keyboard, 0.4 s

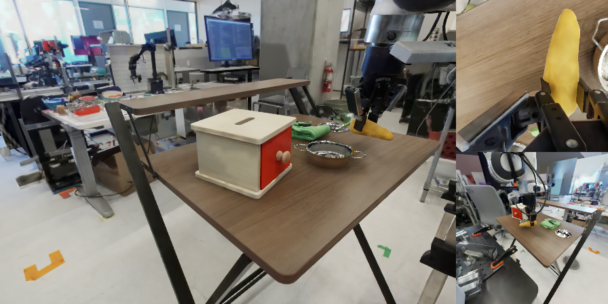R 307 164 535, -4 100 8, -96 -1 -29, 30. Camera 235, -1 38 92, 100 3 0

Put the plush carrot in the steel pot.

> a45 r7 s23 k9 l2 x30
